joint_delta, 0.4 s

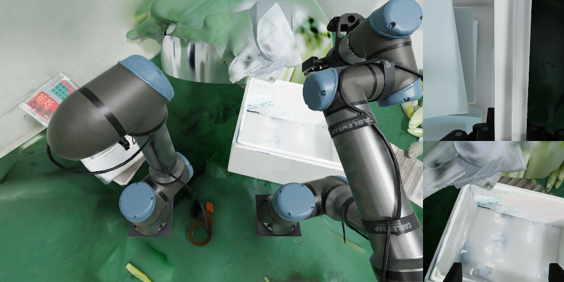R joints -77 -52 -112 -79 84 11, 355 -331 672, 48 -1 -88, 1 -100 1, 88. L joints -42 -93 -140 -44 92 92, 312 411 259, -9 -9 -99, -69 -71 13, 24. Camera -194 17 1204, 49 -1 -87, 0 -100 0

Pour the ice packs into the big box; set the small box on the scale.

R469506501495514472500 L500508569356500500476
